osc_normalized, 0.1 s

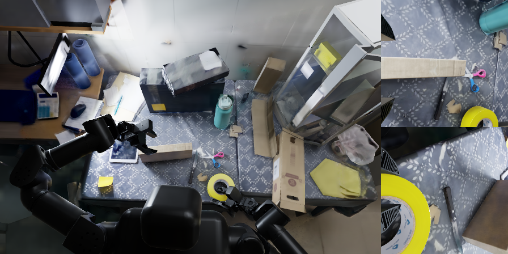R 225 -181 56, 34 66 -67, 88 -47 -2, 40. L 431 127 192, 8 -57 -82, -99 -14 -1, 75. Camera -17 -41 1227, 47 0 -88, 3 -100 2

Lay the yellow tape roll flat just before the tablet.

[0.004, 0.192, 0.086, 0.003, 0.002, 0.057, 1.00, 0.000, 0.000, 0.000, 0.000, 0.000, 0.000, -0.59]
